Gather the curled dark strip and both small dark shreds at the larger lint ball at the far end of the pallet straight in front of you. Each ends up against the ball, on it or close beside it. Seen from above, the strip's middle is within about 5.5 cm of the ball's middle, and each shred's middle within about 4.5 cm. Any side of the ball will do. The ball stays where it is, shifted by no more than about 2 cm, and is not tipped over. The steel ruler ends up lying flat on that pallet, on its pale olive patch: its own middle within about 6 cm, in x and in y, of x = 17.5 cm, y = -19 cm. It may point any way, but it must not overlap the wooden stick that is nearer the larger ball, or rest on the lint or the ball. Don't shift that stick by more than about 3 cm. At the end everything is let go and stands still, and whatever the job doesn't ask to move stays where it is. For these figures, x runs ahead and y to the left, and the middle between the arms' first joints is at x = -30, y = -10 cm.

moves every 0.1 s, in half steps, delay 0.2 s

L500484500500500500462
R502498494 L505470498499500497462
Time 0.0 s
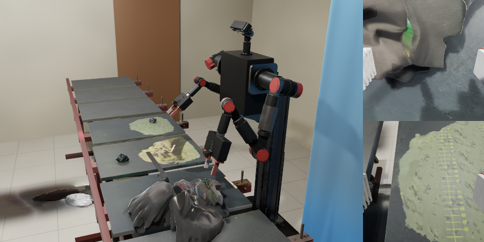C521 R484702790428564472467504594070e594681846 L535701594474596488465502594070e594686608

R502498494 L499466508506502483472
R501498496 L493470519513504471484
L494480511509504482495
L500494500
L505500498
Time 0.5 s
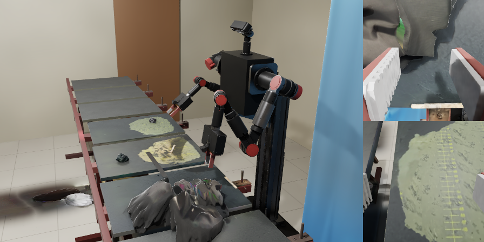C521 R484702790428564472467504594070e594681846 L534694597485599494467501594034e583680608

L506502496
L506502496
L505502498
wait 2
L495504502e499500502
L479512518503500499500e491500512
L460524539506498496500e484500526
L443536558508496495500e476498538
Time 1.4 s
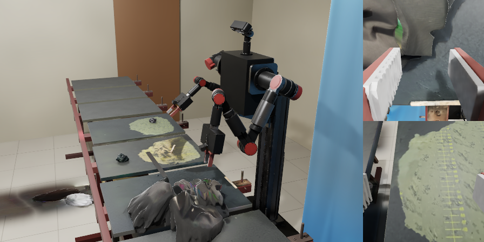C521 R484702790428564472467504594070e594681846 L533694598487599495467501594033e580678609

L430544575511498493500e470496548
L425550588509498493500e467492556
L422554603507498492500e465490562
L425558613505500491500e463484565
L433554618503502492500e466482569
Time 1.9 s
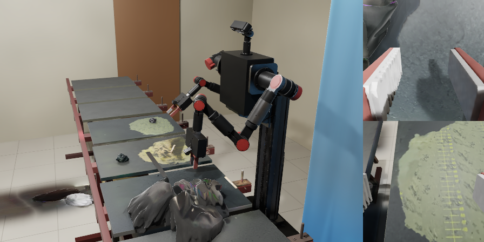C521 R484702790428564472467504594070e594681846 L516707617494600503464495593033e573677621

L442552619500504494500e469478567
L450546614e472476564
L461540607497504497500e478476560
L469532595496506499500e480474554
L477524575496504501500e486480544
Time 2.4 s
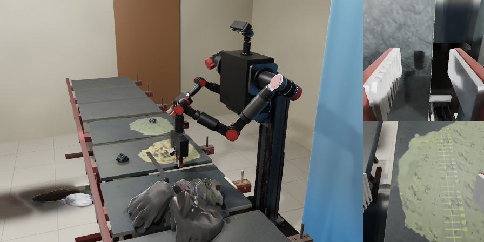C521 R484702790428564472467504594070e594681846 L501720645499600504465496594033e566673637

L484516556e490484533
L493510531497502501500e496490518
L496502511e498496506
hold
hold
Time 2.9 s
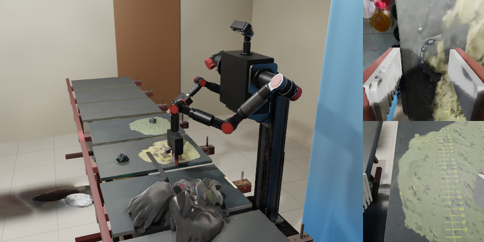C521 R484702790428564472467504594070e594681846 L495726663500600501468499595033e562668647

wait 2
L502502501
L503502503
L503502503
L503504503
L503504503
L501502503501502498500
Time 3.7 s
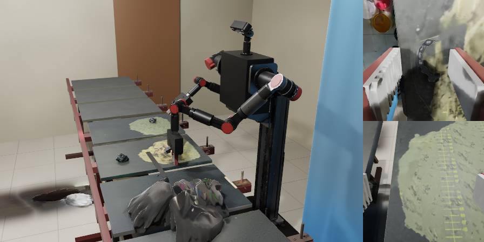C521 R484702790428564472467504594070e594681846 L495726664500600500468500595033e562668647

L501502503e495496490
L501502503
L500504500
L500506500
L500506500
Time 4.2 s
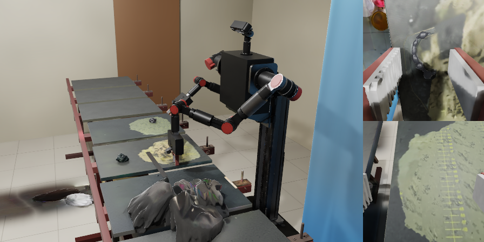C521 R484702790428564472467504594070e594681846 L496727665501600501469500595033e562668646

L500504500
L500504500
L500506500
L500506500
L500504500
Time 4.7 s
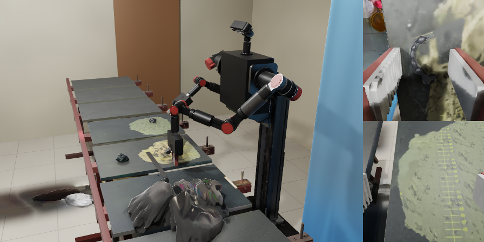C521 R484702790428564472467504594070e594681846 L496728665500600501469499595033e562668646

L500500500
hold
L502500501
hold
L500500500500500500467
L500500500500500500467
L500500500500500500478
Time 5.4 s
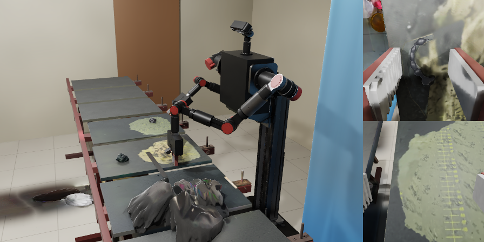C521 R484702790428564472467504594070e594681846 L496728665500600500469499595027e562668646

L500500500500500500489
L500500500500500500489
L500500500500500500489
L500484500
L500468500
L477456504499508515490
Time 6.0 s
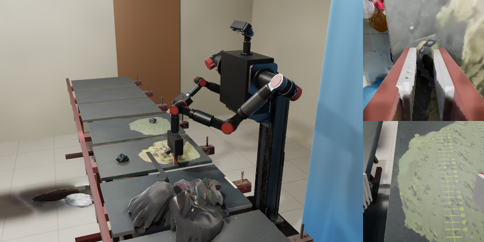C521 R484702790428564472467504594070e594681846 L496728664500600500469500595012e562668646

L454446509498514529490
L471470504499508519490
L494496498
hold
hold
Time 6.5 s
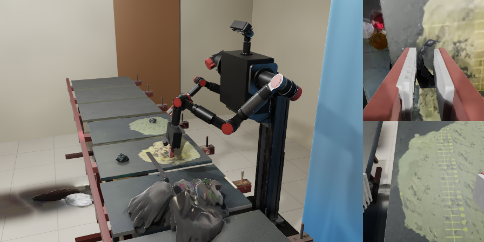C521 R484702790428564472467504594070e594681846 L490718666487599500475497597012e562668646

hold
L496502501e500498500
L483506500500502506490e498500499
L463508502500504513490e501502496
L446512502499504519490e499500496
L434512501497506525490e500502494
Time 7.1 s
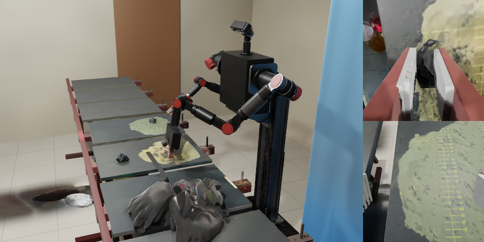C521 R484702790428564472467504594070e594681846 L487719666484599500476496597012e562669645

L425512502497508526490e499502491
L416510503497510531490e499502491
L413506505498512533490e502504490
L415502505497514533490e502502490
L418496508496516535490e500502489
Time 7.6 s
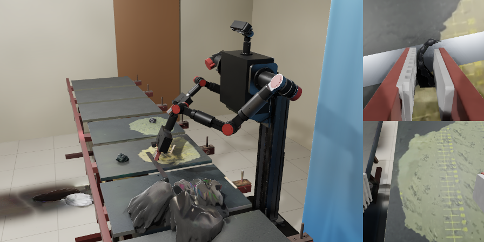C521 R484702790428564472467504594070e594681846 L467722667459591501485492599012e563669643

L423492512496518535490e502504490
L432492516495518532490e501502492
L443490517495518530490e499502491
L451486518497518526490e501502492
L464488517496516522490e500500494
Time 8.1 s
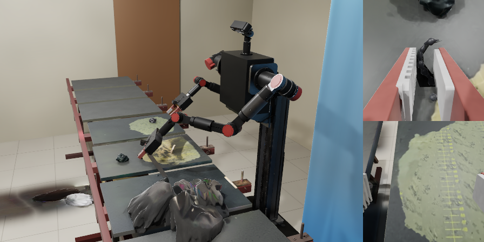C521 R484702790428564472467504594070e594681846 L446720670433574507504494600012e563670641

L472490518496514518490e500500494
L480492514497510514490e499498496
L489496507499506508490e501500496
Le500500500
hold
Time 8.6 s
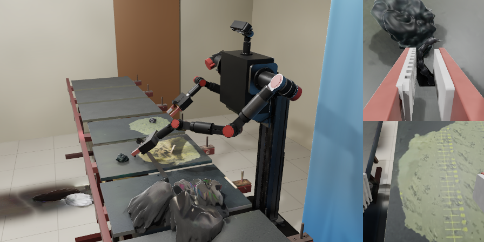C521 R484702790428564472467504594070e594681846 L438718675422562514517499599012e563670639

hold
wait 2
L496510501
L492522499
L490526498
L494514500
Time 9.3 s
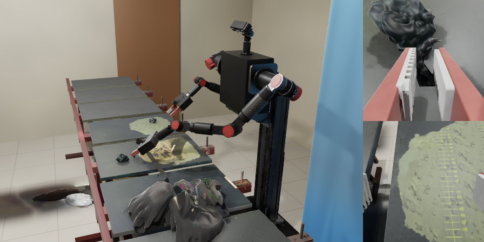C521 R484702790428564472467504594070e594681846 L438720675422561514518500598012e563670639

L495508502
L491512501
L496508501501500498514
L499500502501500498511
L500498500500500500506
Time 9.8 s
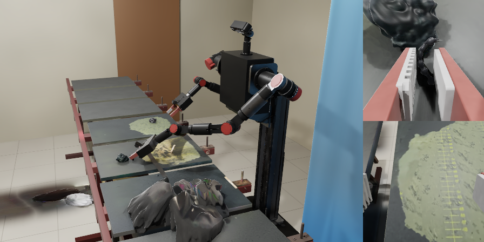C521 R484702790428564472467504594070e594681846 L435723675422561514518500598014e561667641

hold
hold
hold
L511482498
L525464494
L522442497499500491500
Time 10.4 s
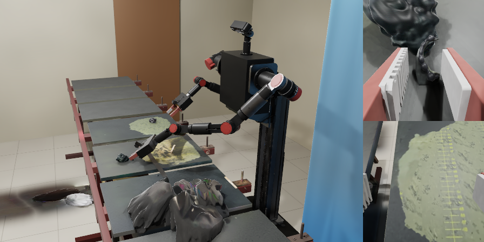C521 R484702790428564472467504594070e594681846 L436722675422561514518499598023e560667641

L516428497496500482500
L512416496497500480500
L515412499497500480500
L515412499497502480500
L513410498497502480500
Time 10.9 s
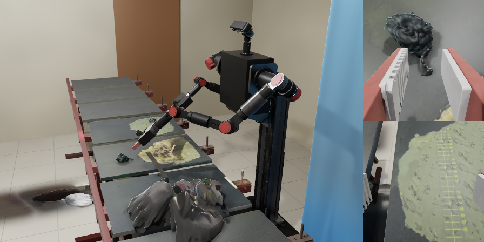C521 R484702790428564472467504594070e594681846 L441705674431572513518500598023e558663637

L506448500497500490500
L500484500
hold
hold
hold
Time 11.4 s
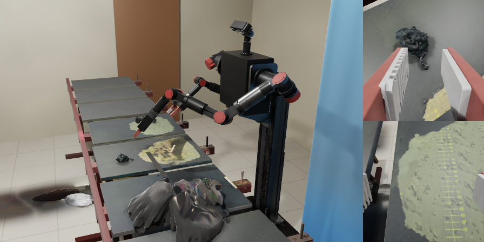C521 R484702790428564472467504594070e594681846 L443691674439578512519500598023e551653638

hold
L502516501499500496500e499498504
L504552499498500489500e497494514
L512590496496502482500e496490522
L526616499496502475500e496488528
L537618498496502475500e496486528
L538598501497502480500e497490525
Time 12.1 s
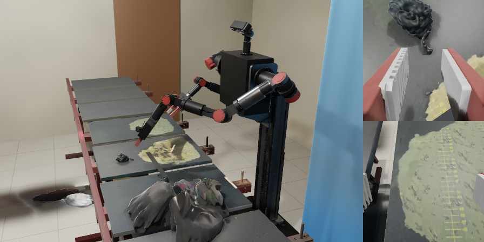C521 R484702790428564472467504594070e594681846 L446707673448585510519501598023e551651641

L528562500498500487500e498492516
L513522500e500498506
hold
hold
hold
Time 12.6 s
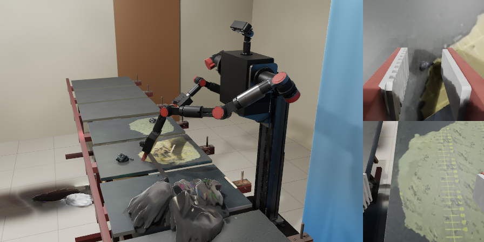C521 R484702790428564472467504594070e594681846 L453724673460591509520500598023e550649646

hold
L500502500
L497502501
L497504501
L500504500
L500504500
L500506500
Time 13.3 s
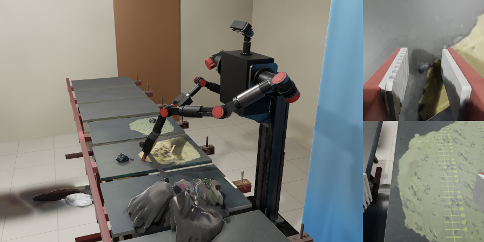C521 R484702790428564472467504594070e594681846 L452725673460591509520500598023e550649646

L499504502
L499504502
L500506500
L498504499
L500504500
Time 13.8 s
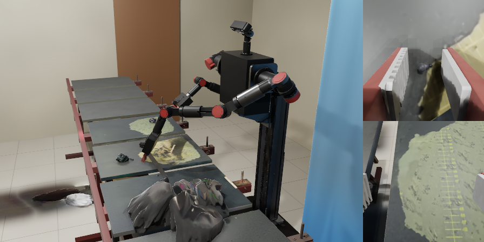C521 R484702790428564472467504594070e594681846 L452726673460591508520500598023e550648647

L499504502
L500506500
L500504500
L500506500
L500506500
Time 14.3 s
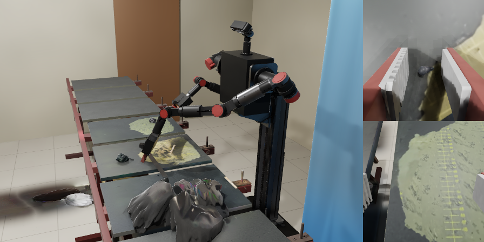C521 R484702790428564472467504594070e594681846 L452727673460591508520500598023e550647647

L500504500
L500500500
hold
hold
hold
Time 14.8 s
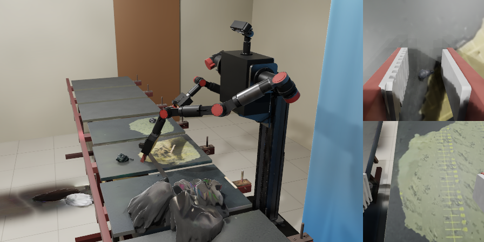C521 R484702790428564472467504594070e594681846 L451727673459591508520500598023e549646648

L500500500500500500477
L500500500500500500477
L500500500500500500487
L500500500500500500492
L500500500500500500492
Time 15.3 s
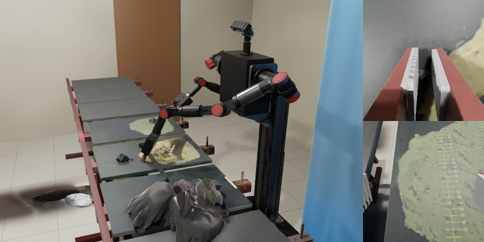C521 R484702790428564472467504594070e594681846 L451727673459591509520500598009e550647647

L500500500500500500491
L500484500
L500468500
L479456492505504515492
L457448482508508531492
L476474485504506518491
L497496497
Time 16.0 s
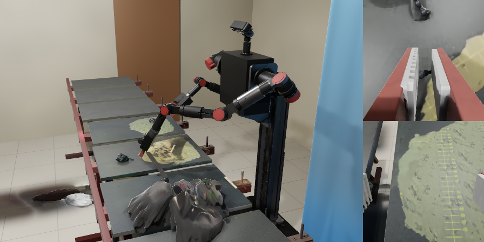C521 R484702790428564472467504594070e594681846 L448719673452587512522498597009e551651644

hold
hold
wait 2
L496502501501500503491e501504498
L485506501505504510491e506512489
L474512501508508518491e514524480
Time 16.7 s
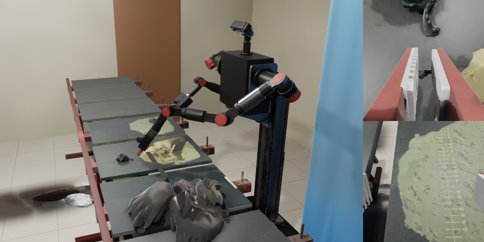C521 R484702790428564472467504594070e594681846 L446717671448584514524499597009e554657640

L469514497510510525491e520532473
L468510495512510530491e526540469
L472508490512510532491e531540469
L478504484509508533491e531538469
L484500479507506528491e529534472
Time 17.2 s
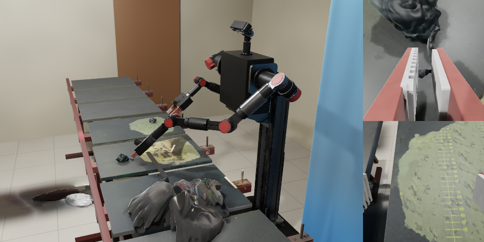C521 R484702790428564472467504594070e594681846 L439719671435572524532497595009e557663635

L492498482505504521491e522524480
L495496490503500514491e516516487
Le506506494
hold
hold
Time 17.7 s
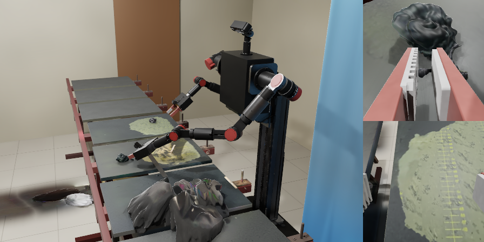C521 R484702790428564472467504594070e594681846 L435719667421553532537500593009e564670628

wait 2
L494512500
L489520502
L486520503
L486518503
L488512504
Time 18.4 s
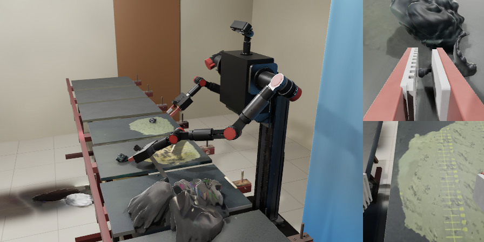C521 R484702790428564472467504594070e594681846 L434723667421553531537499593009e562669629

L490514503
L492506504500500500516
L497500501500500500516
L500498500500500500510
hold
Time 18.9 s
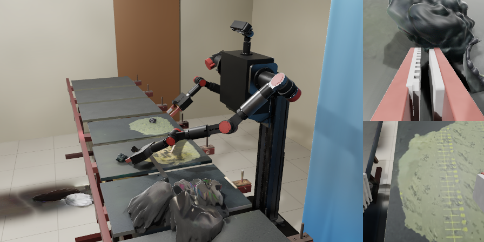C521 R484702790428564472467504594070e594681846 L431725667421552531537500593010e557663632

hold
hold
L512482496
L525464490
L535456481494506494524
L539450480488512487524
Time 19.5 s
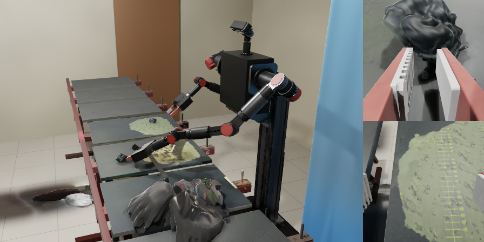C521 R484702790428564472467504594070e594681846 L433721668421552532538500593016e560665629

L541440476487514489514
L545440476487514489500
L547438477488514487500
L548438475488514487500
L525464484492506493500
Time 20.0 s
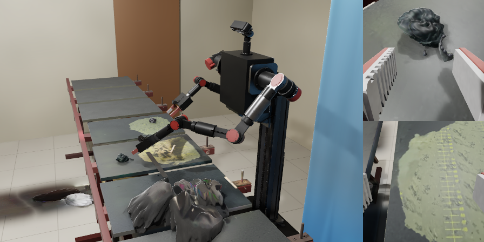C521 R484702790428564472467504594070e594681846 L445707663431564535548504588039e564667616

L505492493
hold
hold
hold
hold
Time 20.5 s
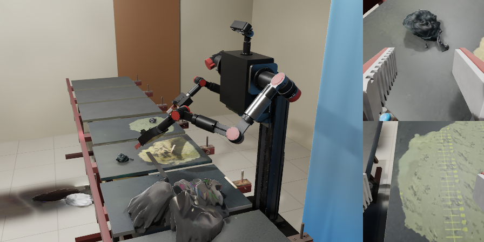C521 R484702790428564472467504594070e594681846 L449700659435568534552507585039e562663610

L501506496496502499500e497498501
L504524489488506493500e490492509
L508546479476512485500e479482522
L517562470466520477500e469474531
L532564469463526474500e467468537
L547564470463530467500e466462541
L561554473464534464500e464456546
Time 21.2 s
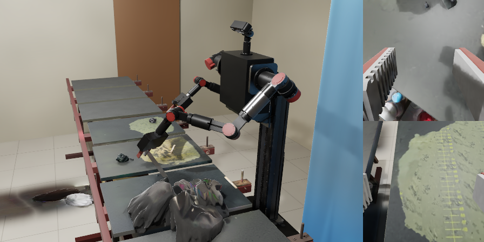C521 R484702790428564472467504594070e594681846 L452711655447580527561515578039e559660614

L573542475469536461500e469458544
L575530481476534461500e473458544
L572514490483532466500e478464537
L556504493488524474500e487474525
L534502495495514485500e493486514
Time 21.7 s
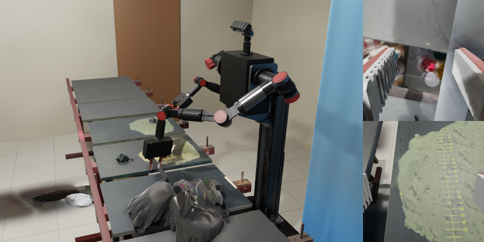C521 R484702790428564472467504594070e594681846 L471726647488599508589507546039e550648626

L511498500498506495500e499498504
hold
hold
hold
hold
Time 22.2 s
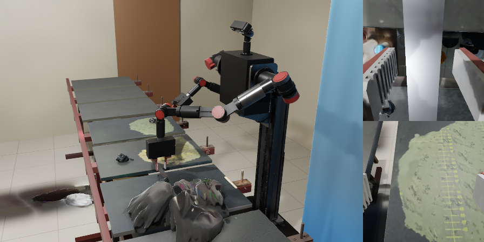C521 R484702790428564472467504594070e594681846 L478726647498600505593500537039e548644630

L500508500
L500514500502502501500
L500516500
L501518498
L500512500
L500504500500500500460
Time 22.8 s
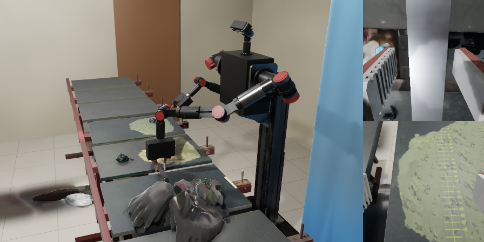C521 R484702790428564472467504594070e594681846 L477728646497600505593501536039e548644631

L499500502500500500460
L500500500500500500471
L500500500500500500475
L500500500500498500475
L500498500500500500475
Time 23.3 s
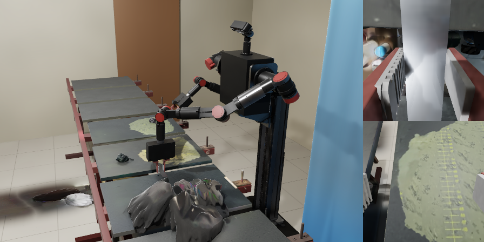C521 R484702790428564472467504594070e594681846 L477729646498600505593500536025e548644631

L500484500
L500468500
L502466511
L504468523
L503482516
L501496504
hold
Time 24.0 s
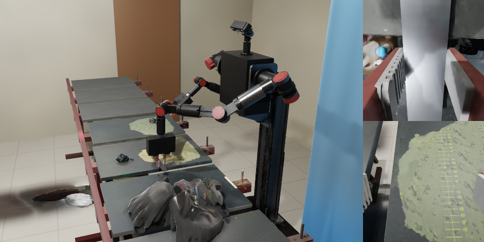C521 R484702790428564472467504594070e594681846 L478722649498600506593500536025e548645630

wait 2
L505508540e501506526
L515518629e503508586
L529516694e507504628
L530506664e510496606
L515502569e504494546
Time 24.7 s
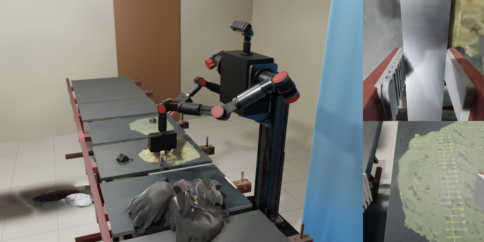C521 R484702790428564472467504594070e594681846 L480724667498600505593500537025e548646639

L502500511
hold
hold
hold
hold
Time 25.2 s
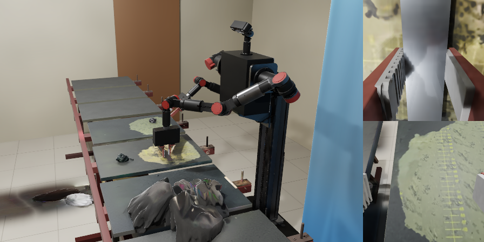C521 R484702790428564472467504594070e594681846 L483725683498600506593500536025e550646651

L500506500
L500514500498498499490
L500514500
L499508502
L500504500500502500514
L500500500500500500513
L499500502500500500510
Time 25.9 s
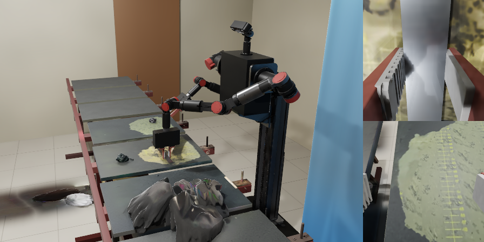C521 R484702790428564472467504594070e594681846 L483728682499600505593500537027e550645652

hold
hold
hold
L500480500
L500460500
L498456482501490503488
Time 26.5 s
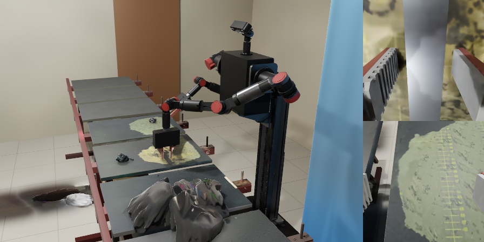C521 R484702790428564472467504594070e594681846 L483727682498600505593500536038e550645652

L494456464505478504488
L497476473504486501494e497510461
L501498492e496496482
hold
hold
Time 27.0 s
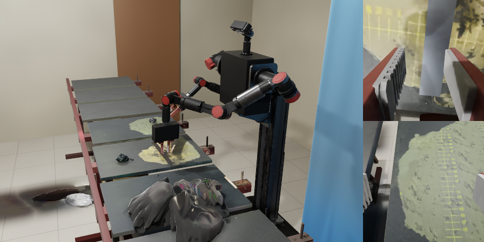C521 R484702790428564472467504594070e594681846 L482717677496600507589500545026e550648644

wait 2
L494508475e500500489
L479522407501496498500e499502457
L469534335503490499500e500500425
L470532302504488501500e504502408
L481524314503488503500e507498415
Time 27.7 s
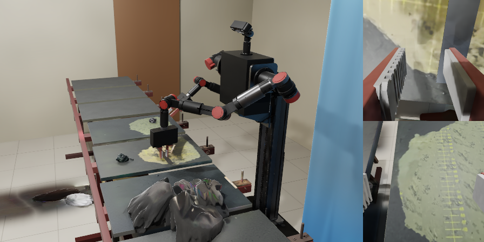C521 R484702790428564472467504594070e594681846 L479721664497600508589499546026e549648639

L491512378501490503500e508498443
L499504451e504500478
L498500493
hold
hold
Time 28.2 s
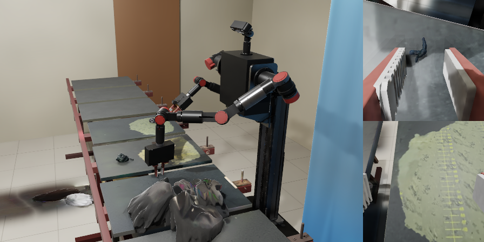C521 R484702790428564472467504594070e594681846 L476726632495600509585500553026e550647624

hold
L500502500
L498502499
L498504499
L498504499e503506497
L499504497502500501500
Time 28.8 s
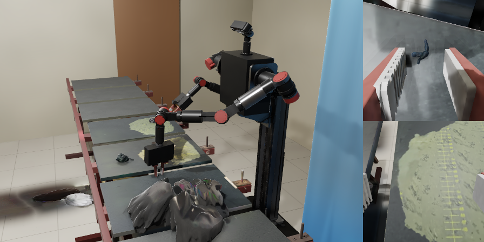C521 R484702790428564472467504594070e594681846 L476726632495600508585500553026e550647624

L499504497e503506497
L500506500
L498506499
L499506497
L500504500
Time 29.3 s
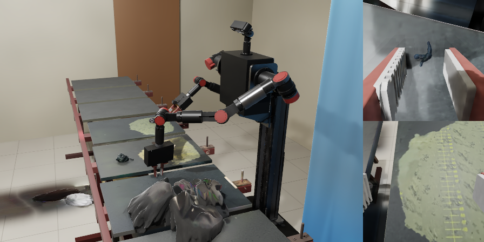C521 R484702790428564472467504594070e594681846 L475726632494599510585500553026e550646624

L500504500
L498506499
L500506500
L500500500
hold
